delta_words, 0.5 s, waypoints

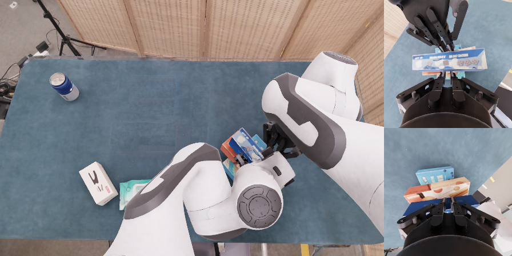R 236 705 181, -19 90 -38, 55 -22 -80, 14. L 169 701 131, 19 92 34, 55 19 -81, 14. Camera 864, 0 94 35, 100 0 0

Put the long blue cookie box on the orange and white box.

R left 8 down 23 tipaway 1 tipleft 1 open 1 L right 15 down 17 away 13 tipaway 2 tipright 1 close 1
